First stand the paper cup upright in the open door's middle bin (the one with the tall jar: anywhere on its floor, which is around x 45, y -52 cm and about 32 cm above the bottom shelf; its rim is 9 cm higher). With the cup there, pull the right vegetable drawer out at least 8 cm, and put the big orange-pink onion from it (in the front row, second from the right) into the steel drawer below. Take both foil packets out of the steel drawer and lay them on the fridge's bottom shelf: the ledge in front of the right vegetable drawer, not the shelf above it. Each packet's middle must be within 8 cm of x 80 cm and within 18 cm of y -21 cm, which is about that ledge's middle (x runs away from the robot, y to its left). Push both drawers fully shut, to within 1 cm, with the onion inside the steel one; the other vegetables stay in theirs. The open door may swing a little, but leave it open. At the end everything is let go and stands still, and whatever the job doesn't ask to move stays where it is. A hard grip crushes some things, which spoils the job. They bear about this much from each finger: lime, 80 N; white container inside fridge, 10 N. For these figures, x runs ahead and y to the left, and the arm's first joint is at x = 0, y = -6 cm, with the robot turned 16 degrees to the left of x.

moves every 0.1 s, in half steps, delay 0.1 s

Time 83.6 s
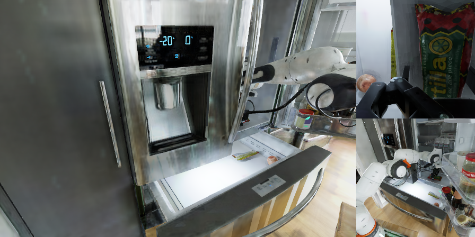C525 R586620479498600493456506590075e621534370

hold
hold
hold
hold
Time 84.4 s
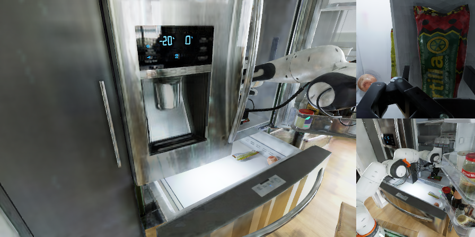C525 R586616479498600494457505590075e621531369

R551444454516500510500
R566476434520500515500
R574500417524498518500
R585526390519498518482
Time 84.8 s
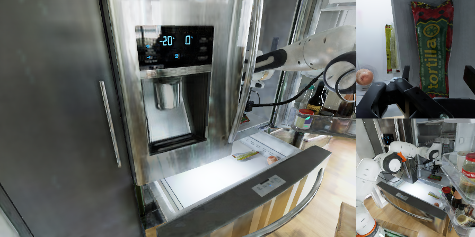C525 R589603481491599507460490591075e625518362

R575552381507496510482
R559574389495496503485
R554568402503496505495
R546536432516496510500
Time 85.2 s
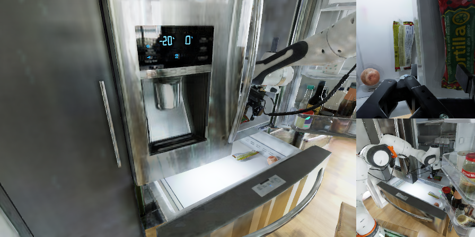C525 R599606469486598512462483591057e630503350

R555524437525496515500
R564524435530496517500
R554516446524496513500
R548534456523496511500
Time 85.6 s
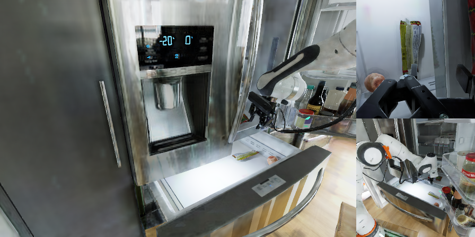C525 R605613460478595522465471589057e634497344

R538546467525496511500
R526540484519494507500
R520554495517494503500
R512564512515494504500
